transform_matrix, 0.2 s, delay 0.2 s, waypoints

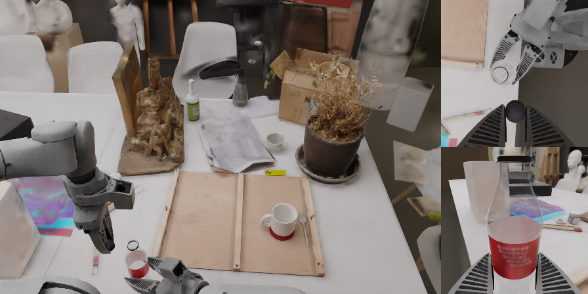R 389 288 132, 46 82 -34, 87 -49 0, 65. L 354 331 309, 0 -1 -100, -100 -6 0, 29. Camera -173 28 1082, 76 3 -65, 4 -100 0
right matrix: 0.163 0.873 0.459 0.389 0.302 -0.487 0.819 0.288 0.939 0.005 -0.344 0.132; gripper: 0.065
left matrix: 0.061 -0.998 -0.003 0.354 -0.998 -0.061 -0.007 0.331 0.007 0.003 -1.000 0.309; gripper: 0.029

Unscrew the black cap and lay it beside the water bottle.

right matrix: 0.192 0.806 0.559 0.523 0.283 -0.591 0.755 0.206 0.940 0.014 -0.342 0.137; gripper: 0.025
left matrix: 0.062 -0.998 0.001 0.413 -0.998 -0.062 -0.005 0.315 0.005 0.000 -1.000 0.266; gripper: 0.000
